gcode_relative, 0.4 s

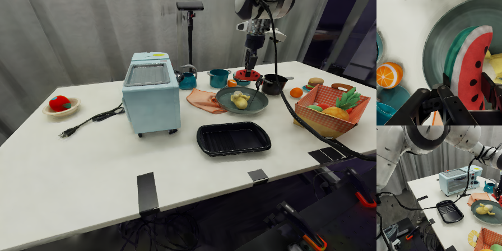R 712 -159 140, 1 1 -100, -84 54 -1, 44. Camera 147 390 407, 72 -30 -62, -40 -92 -2

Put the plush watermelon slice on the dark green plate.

G91 G1 X6.7 Y-5.1 Z0.4 A0.0 B0.1 C-1.6 S5.2
